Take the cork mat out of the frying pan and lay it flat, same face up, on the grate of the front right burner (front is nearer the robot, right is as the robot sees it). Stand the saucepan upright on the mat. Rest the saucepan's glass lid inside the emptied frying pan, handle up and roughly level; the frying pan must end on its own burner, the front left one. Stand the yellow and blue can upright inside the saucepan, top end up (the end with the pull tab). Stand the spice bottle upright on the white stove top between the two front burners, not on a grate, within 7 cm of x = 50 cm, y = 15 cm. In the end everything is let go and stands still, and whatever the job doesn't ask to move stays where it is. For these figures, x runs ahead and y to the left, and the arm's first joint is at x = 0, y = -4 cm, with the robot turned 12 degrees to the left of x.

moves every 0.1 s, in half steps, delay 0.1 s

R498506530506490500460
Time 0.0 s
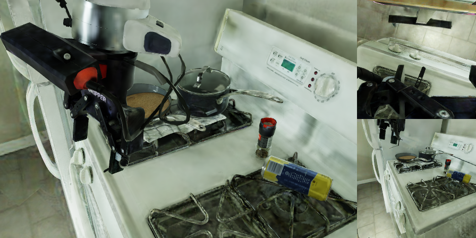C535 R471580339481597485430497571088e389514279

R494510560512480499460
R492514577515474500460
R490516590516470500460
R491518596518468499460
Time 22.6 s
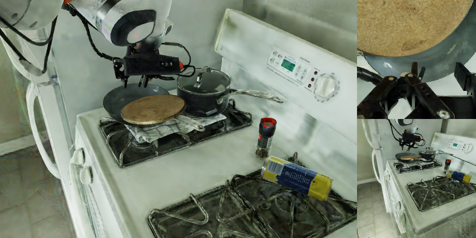C535 R471614454476590537404484477055e425528331

R496486433524546527500
R498486432524544527500
R500486432524544527500
R502486433523542525500
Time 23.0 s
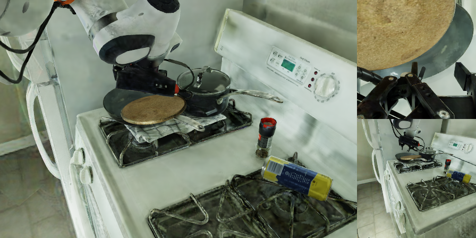C535 R472613447474580553404471497055e422522322

R503484435523542525500
R503484437523542525500
R503484437523544525500
R505484436523544523500
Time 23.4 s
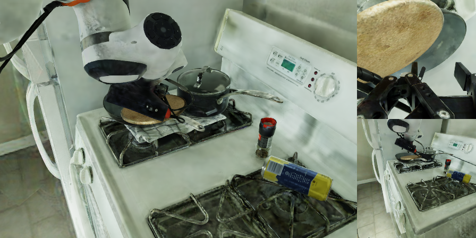C535 R473611440476570568410457512055e418518314

R507484436523544523500
R507482436523542523500
R509482435523542523500
R509482437523542523500
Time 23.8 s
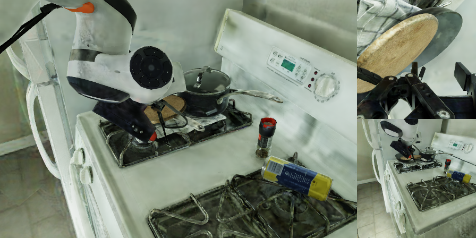C535 R475610433484559579421444525055e414516308

R511482437523544525500
R511482437523544525500
R511484437523544525500
R514484438523542525500
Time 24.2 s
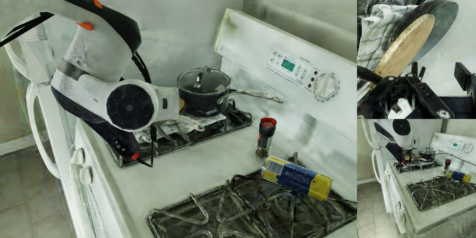C535 R476608426495547588436431533055e411514302

R513490442523542523500
R514494446523544523500
R512502453523544525500
R511510459523544525500
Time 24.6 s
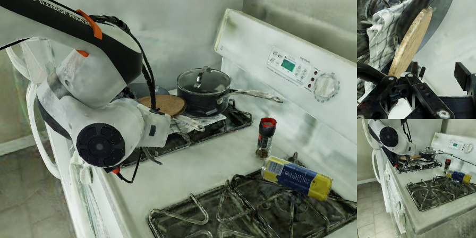C535 R478609420509537592453420537055e408513298

R509518466523542525500
R508524475525542524500
R502528485525538522500
R502530491522534519500
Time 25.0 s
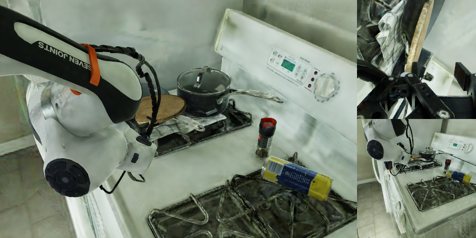C535 R479612416525529593472411535055e407513298

R503530495517528516500
R506522498511520511500
R506518500511516509500
R507516502511516509500
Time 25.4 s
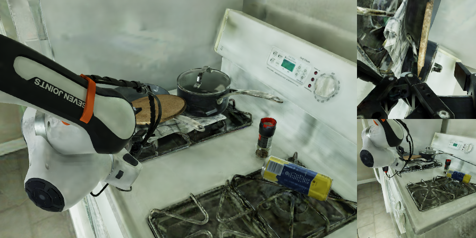C535 R479616415533525591483407532055e408513299

R506518500511518509500
R504522501511518509500
R504524501511518509500
R504518501508514506500
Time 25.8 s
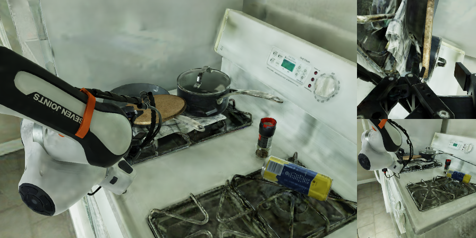C535 R479618415539522589490405528055e409514301

R504512501505510503500
R506506500504508501500
R506502500504508501500
R506502500504508501500
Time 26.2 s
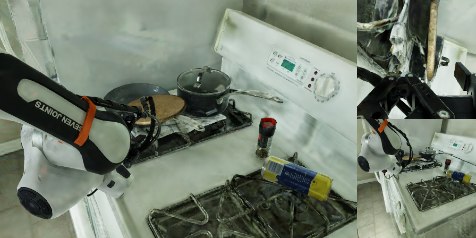C535 R478620416539522589492404528055e410514302

R508502500504508501500
R506502498502508499500
R506504498502506499500
R504502499
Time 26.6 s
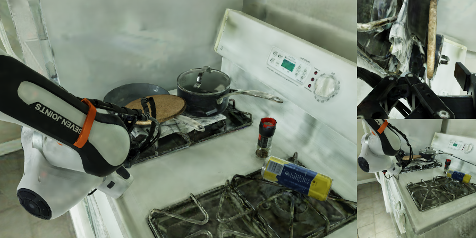C535 R479620416541521589493404526055e410514302

hold
hold
hold
hold
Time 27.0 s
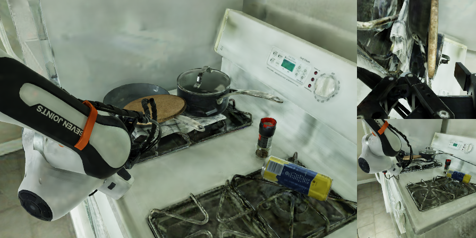C535 R479620416541521589492404526055e410514303

hold
R509500518499500498500
R516500535
R521502546499500496500
R522504542
R523508539
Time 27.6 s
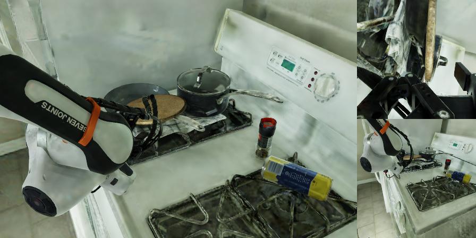C535 R481620420540520589490404526055e412515305

R522510533
R519510532
R519510530
R516508529
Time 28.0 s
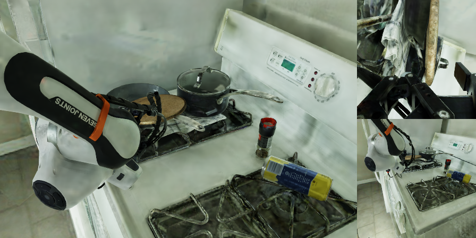C535 R483621423540520590490404526055e414516308

R516508527
R514508527
R511508526
R510506520
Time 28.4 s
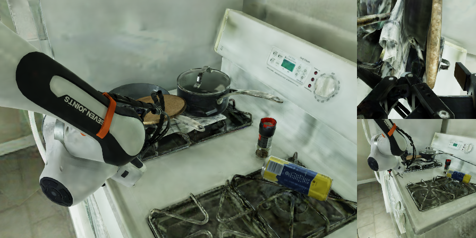C535 R484621426540519590490404525055e416517310

R506504515
R503504512
R503502510
R505502509
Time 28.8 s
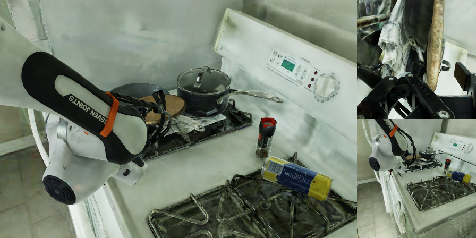C535 R484622427540519590490404525055e417517312

R506502507
R505502503497504503500
R504502501
hold
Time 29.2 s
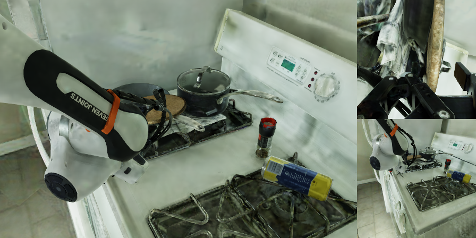C535 R485622428540521589490404527055e417517312

hold
hold
R499500498501502502460
R499500498501500502460
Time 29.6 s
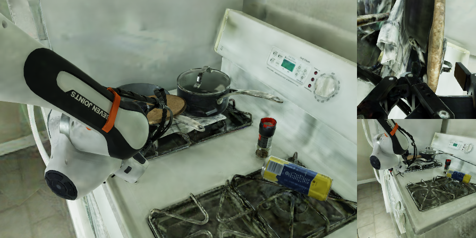C535 R485622428540521589490404527051e417517312

R499498498501500502460
R500498500501500502460
R498498501501500502469
R498498501500500500479
